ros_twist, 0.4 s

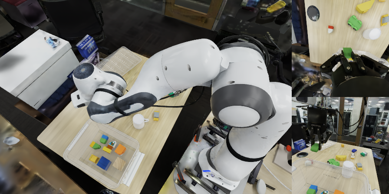R 591 177 206, 9 1 -100, -95 -30 -9, 32. Camera 203 311 939, 31 -40 -86, -79 -61 0

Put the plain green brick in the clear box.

twist: {linear: {x: -0.039, y: 0.168, z: -0.140}, angular: {x: 0.01, y: -0.07, z: -0.19}}
gripper: {position: 0.000}
